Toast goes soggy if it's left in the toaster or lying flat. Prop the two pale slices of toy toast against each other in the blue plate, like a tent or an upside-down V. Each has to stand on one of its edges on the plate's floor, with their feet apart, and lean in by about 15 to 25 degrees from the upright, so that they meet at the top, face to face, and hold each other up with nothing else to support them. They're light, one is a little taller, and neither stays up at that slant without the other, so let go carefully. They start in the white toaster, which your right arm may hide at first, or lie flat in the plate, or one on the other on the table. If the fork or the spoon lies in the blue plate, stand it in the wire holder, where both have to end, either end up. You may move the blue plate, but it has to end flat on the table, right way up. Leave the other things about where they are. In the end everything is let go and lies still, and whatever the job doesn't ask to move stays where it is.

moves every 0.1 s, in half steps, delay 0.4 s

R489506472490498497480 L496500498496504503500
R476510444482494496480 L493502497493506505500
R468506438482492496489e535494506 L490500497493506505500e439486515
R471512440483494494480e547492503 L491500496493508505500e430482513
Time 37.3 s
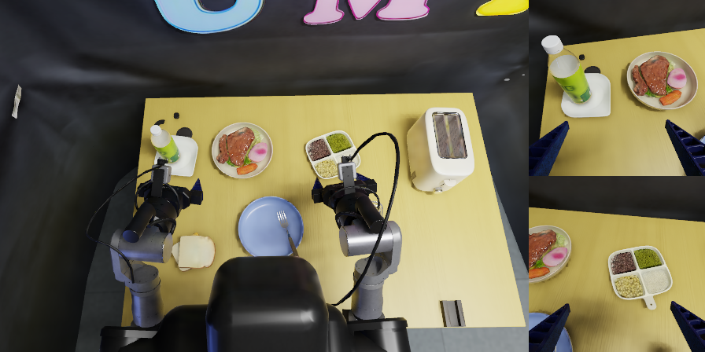C570 R540762342486560578598499518103e553755237 L432760339511558581599499487103e423756232

R472522438482492491481 L491502496492510507500
R469526436481492493489 L493502497491508505500
R481516460488496497500e532492502 L492500498496504503500e467486509
R481520462487496498482e541490502 L492500498496504505500e463484507
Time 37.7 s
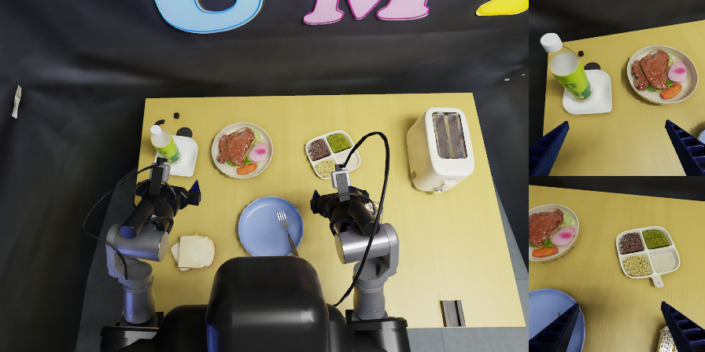C570 R536765331486570570598499520080e556754237 L431760338512561578599502483103e417754234

R479532450485492495482 L494506495493508505500
R470538441483492494490 L493502497491508505500
R475542441483494494487e525492494 L488502497491508505500
R472542442482494496488e541486502 L488500497493508505500
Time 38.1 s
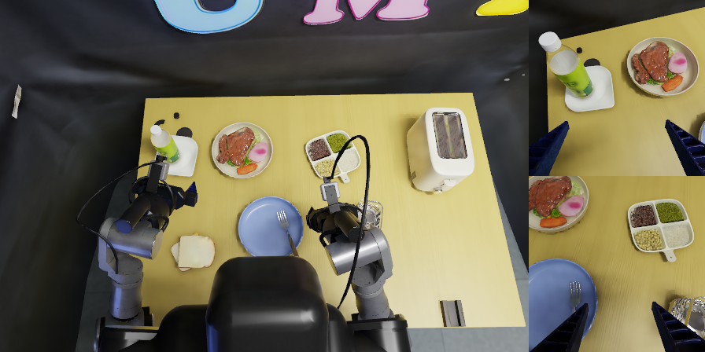C570 R532769321486578561597499524062e561753237 L430760337514565575598504478103e409752237

R476544444483492494493 L487500496492506507500
R475548446484492497495 L488500497493506505500e463476513
R479552448484494497500e516494490 L490500497493508505500e457472511
R482550454485496495500e518494495 L491502496493508505500
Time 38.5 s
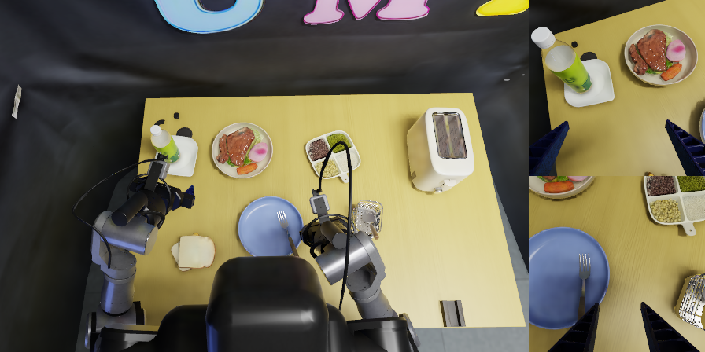C570 R527777310487585551596498527041e565752236 L428761336516570570596506472103e404749240

R486538464489496495500 L495502497496506505500
R489530472492496498500 L494502499496504503500
R490528475492496498500 L495500497495504502500e471478506
R491526478492498498500e514494509 L494500499e464474505
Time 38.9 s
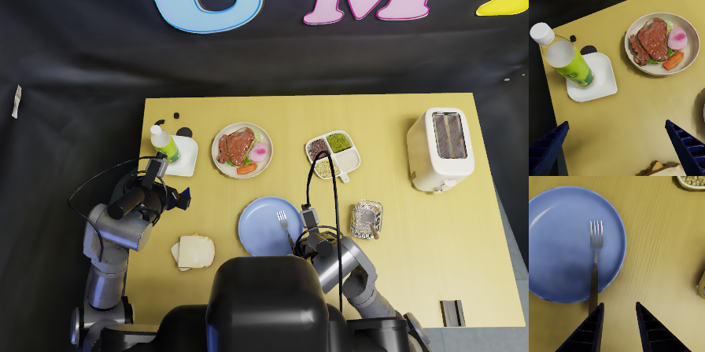C570 R523786299488591541595499531034e569751234 L426761335517574565594508467103e398745242

R491520482494498499500e518492513 L496500500498502504500
R495516487 L499502497496502503500
R494512488496498498500
R497512488 L498502499497502501500e478482500
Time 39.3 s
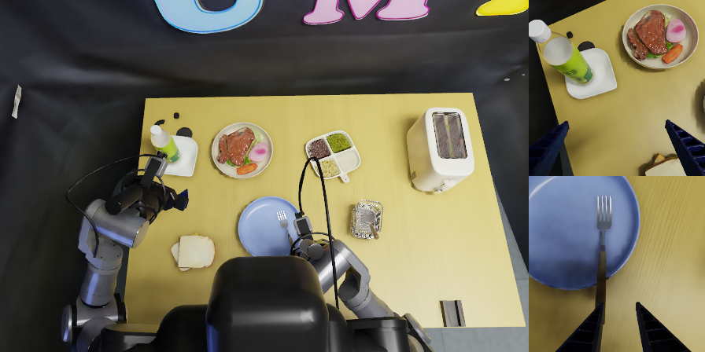C570 R520793294488593535594499533034e570751233 L425761335517576562593509464103e395742244

R495510491496498498500e515492516 Le473478500
R494510490e519490520 L498502499499502502500
R496510494
R497508492498498499500 L498502499497502501500
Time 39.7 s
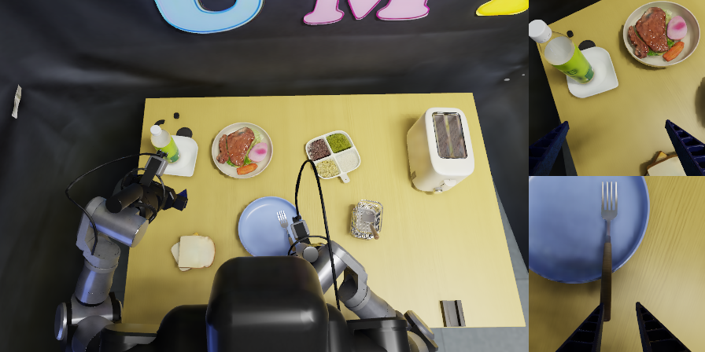C570 R519795291489594532594499534034e572750235 L425761335517577561592509462103e392740244

R500504496 L498500499e481482502
R500502496e508496511 Le482484500
Re509494509
hold
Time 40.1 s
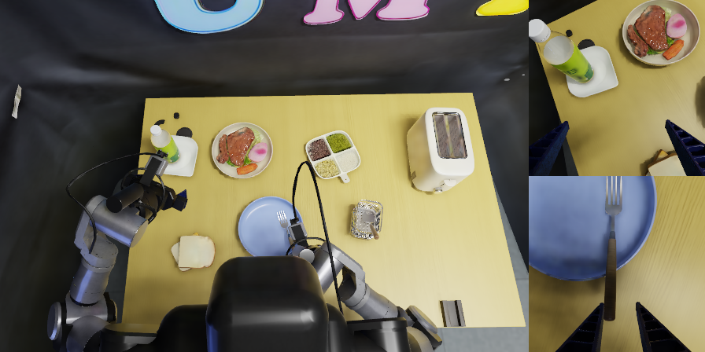C570 R518797290489594531594499535034e574749237 L425762335517578560592510461103e390738244

hold
hold
hold
hold
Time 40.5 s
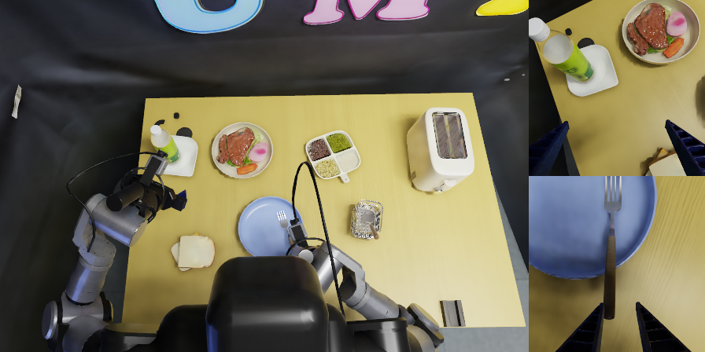C570 R519798289490595530594499535034e575748238 L424762334517578560592510461103e388736245

hold
hold
hold
R488514506492508498500
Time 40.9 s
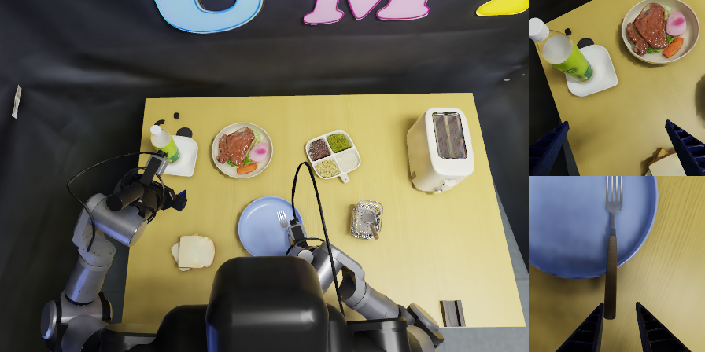C570 R519798289490595530594499535034e574748238 L424762334517579559591510461103e388736245

R478528509483514494500
R481532511488510497500
R493530510e505494522
R500524504e519488520
R503518504
R499510502501500498472
R502504501499500497471
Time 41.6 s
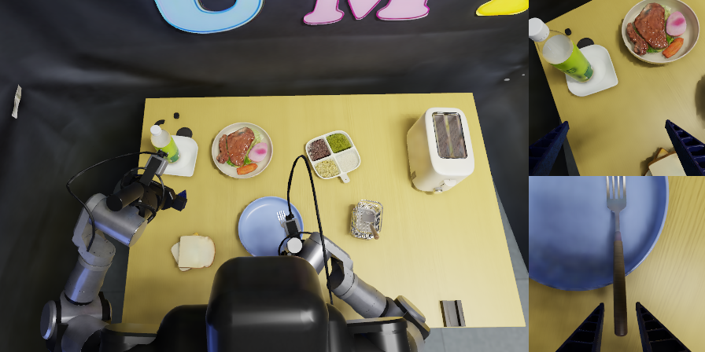C570 R515803291493597524596500529034e569750243 L424762334517579559591510461103e387736245

R500500500498500499484
R500500500500500500493
R502500501500500500493
R502500501500500500493
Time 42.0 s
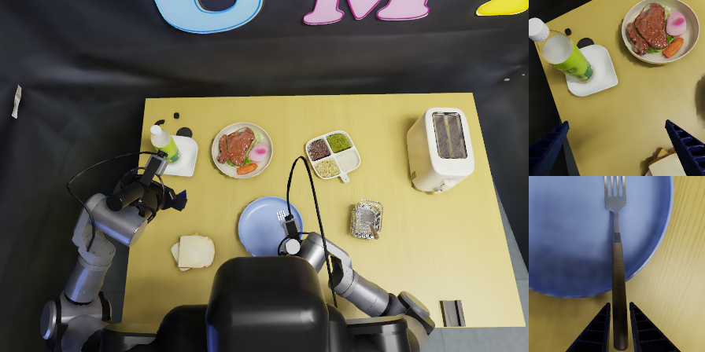C570 R515806291493597524596499529017e571749245 L424762334517579559591510461103e387736245

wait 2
R502490501
R500482500
R499450502e510484538
R498424504e532458582
R514408509498496495490
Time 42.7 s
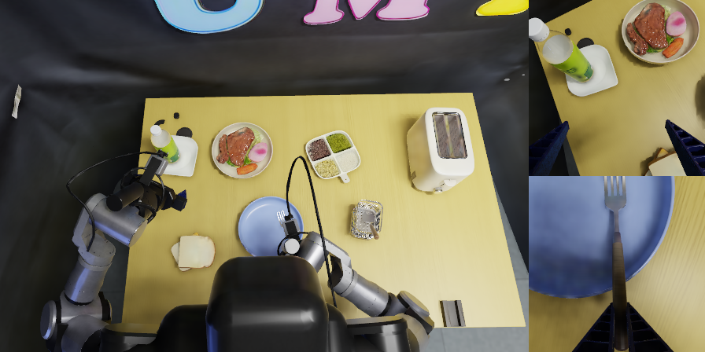C570 R515805291494597523596499529013e571748246 L424762334517579559591510461103e387736245

R529406509492492489490
R551404518485490480490e534358632
R561406516480490477490e522354606
R569410522479492474490
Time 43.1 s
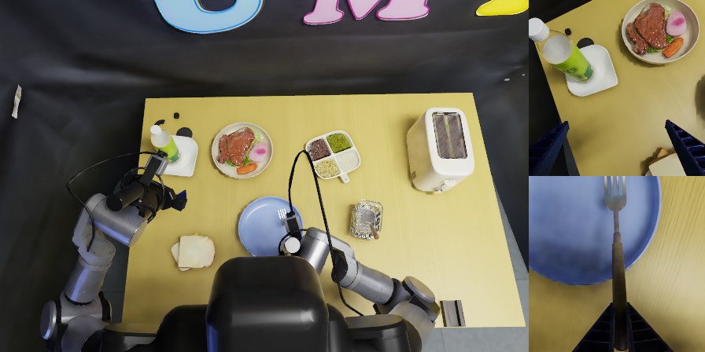C570 R516795290494598521596500528013e575742256 L424762334517579559591510461103e387736245

R568418519477492474490
R573426519480490473490
R580430518483488470490e503378526
R583438516484486468490e497384516
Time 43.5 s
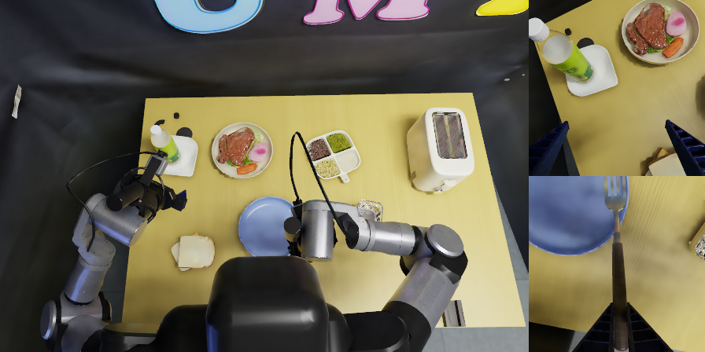C570 R526775291506600506593492535013e582715280 L424762334517579559591510461103e387736245

R583442517484488468490
R574458511478494472490
R566470510474498476490
R541484506483500485490
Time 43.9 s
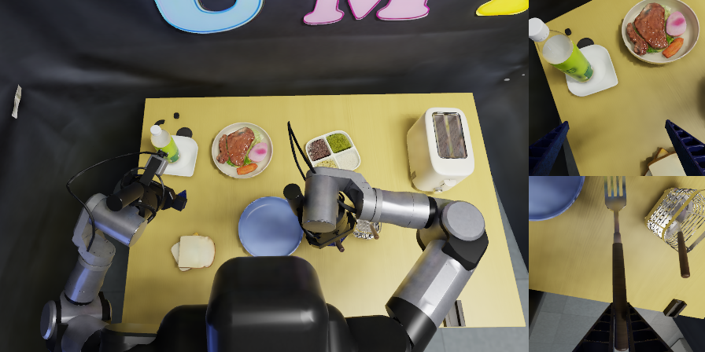C570 R541760293526596492587481546013e583693287 L424762334517579559591510461103e387736245

R534490507486502487490
R539494503480500486490e476472508
R539494506483500485490
R526496506490500489490
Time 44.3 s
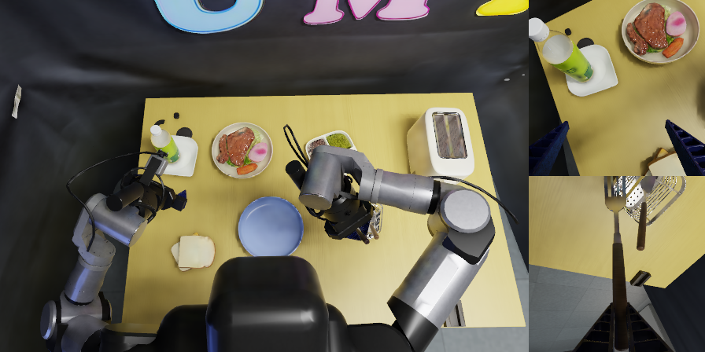C570 R555753295542588479580474554013e580678289 L424762334517579559591510461103e387736245

R521498503491500491490
R521498501490500493490e481484507
R520498501490500493490e480482506
R516498503493500492490
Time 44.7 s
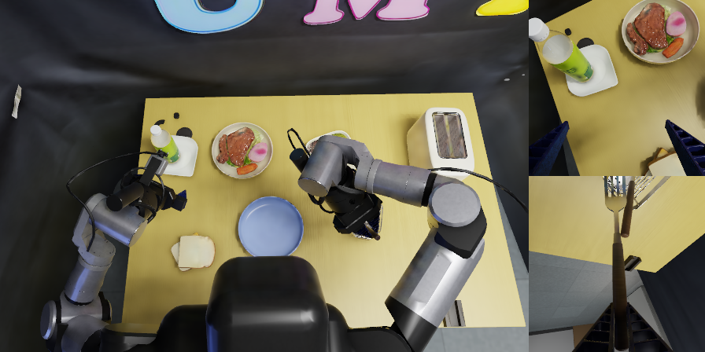C570 R561751296549582470578474557013e576674291 L424762334517579559591510461103e387736245

R514498502492500494490
R515498501492500494490
R516500499494502495490e482490505
R513500500494500495490e482486505
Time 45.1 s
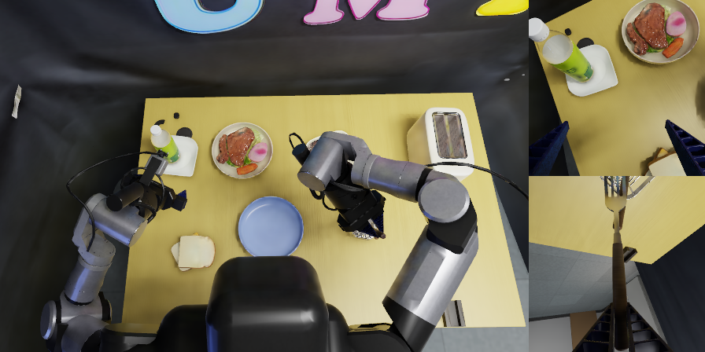C570 R565751296553577464576475560013e573672292 L424762334517579559591510461103e387736245

R509498504
hold
hold
hold
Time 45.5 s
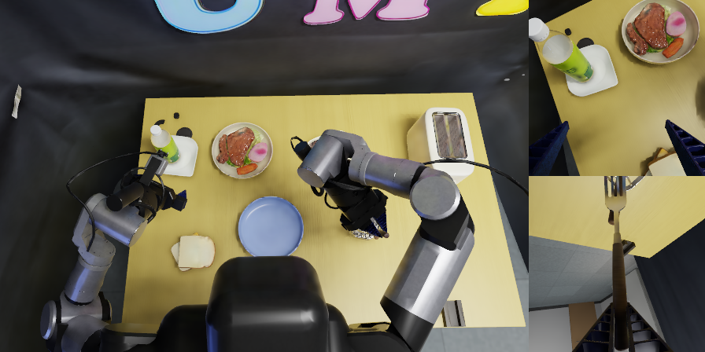C570 R568751296556573460575476561013e570672293 L424762334517579559591510461103e387736245

hold
hold
hold
hold
R500520509
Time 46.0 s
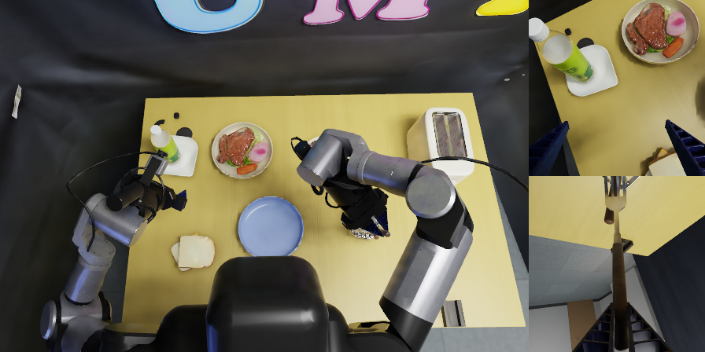C570 R568751297557572460575475562013e569672293 L424762334517579559591510461103e387736245

R500542518
R500558522
R500562522
R500562524
R501562525
R502558523
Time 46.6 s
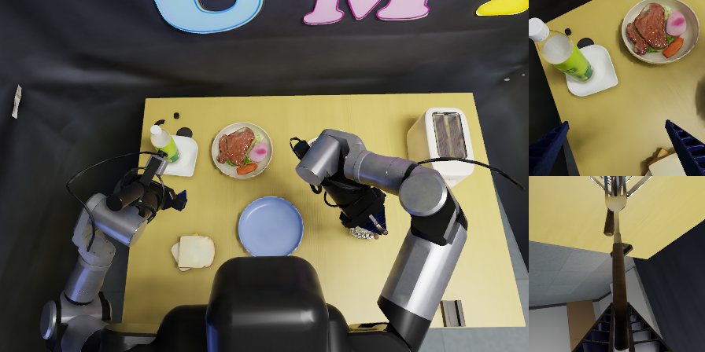C570 R568756299557572460575475562013e567675295 L424762334517579559591510461103e387736245

R502552519
R502540514e490542502
R501532512e496536500
R496526509
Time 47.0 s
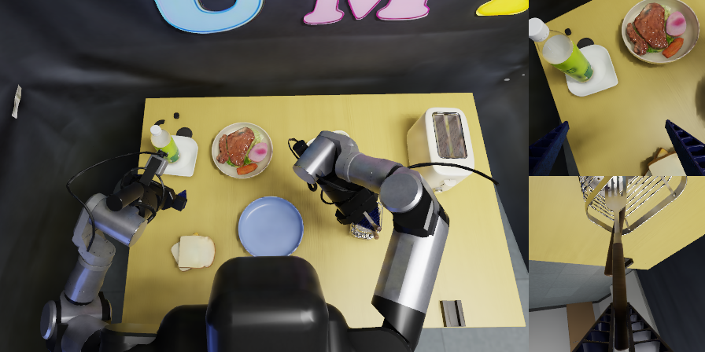C570 R568768304557572460575476562013e562684297 L424762334517579559591510461103e387736245

R496522509
R497512505502502501519
R499506502502500501519
R499502502502500501514
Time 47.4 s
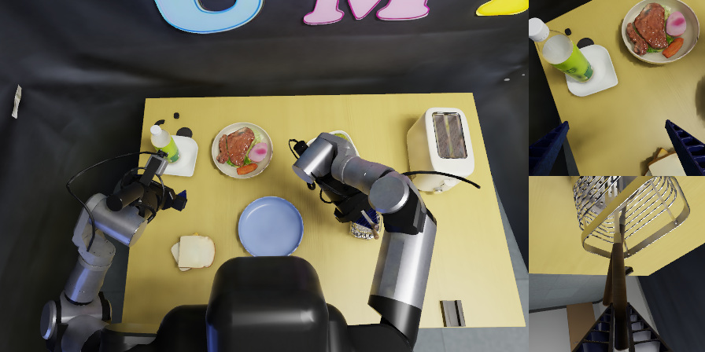C570 R568776307557571460575475562013e559691298 L424762334517579559591510461103e387736245

hold
hold
hold
hold
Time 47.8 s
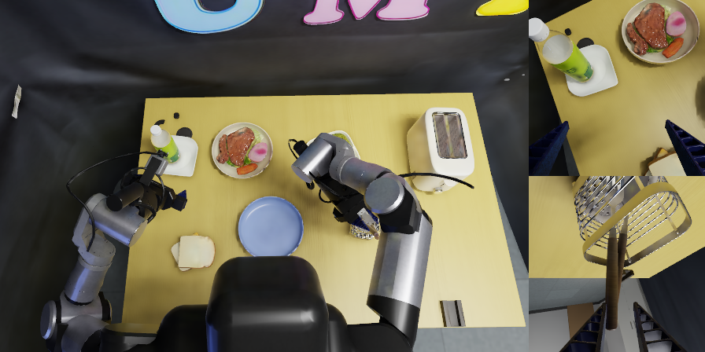C570 R568778308557572460575475562030e557693298 L424762334517579559591510461103e387736245

R496498503
R494494504
R483474512
R473456518
R473438518
R477426511
